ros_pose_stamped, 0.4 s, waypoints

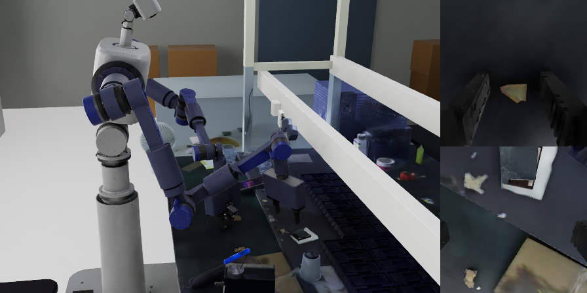R 530 -358 99, 18 10 -98, 51 -86 1, 82. L 350 -196 -13, 8 -8 -99, -76 -64 -1, 33. Camera 122 -1766 869, 12 93 -34, 99 -13 0
right_pose: {position: {x: 0.5304, y: -0.3583, z: 0.0989}, orientation: {x: -0.960, y: -0.261, z: -0.098, w: 0.024}}
right_gripper: {position: 0.0819}
left_pose: {position: {x: 0.3495, y: -0.1958, z: -0.0125}, orientation: {x: 0.905, y: -0.421, z: 0.054, w: 0.021}}
left_gripper: {position: 0.0329}

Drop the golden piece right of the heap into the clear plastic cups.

right_pose: {position: {x: 0.5305, y: -0.3582, z: 0.0990}, orientation: {x: -0.960, y: -0.261, z: -0.098, w: 0.023}}
right_gripper: {position: 0.0816}
left_pose: {position: {x: 0.3492, y: -0.1948, z: -0.0109}, orientation: {x: 0.908, y: -0.416, z: 0.054, w: 0.022}}
left_gripper: {position: 0.0262}
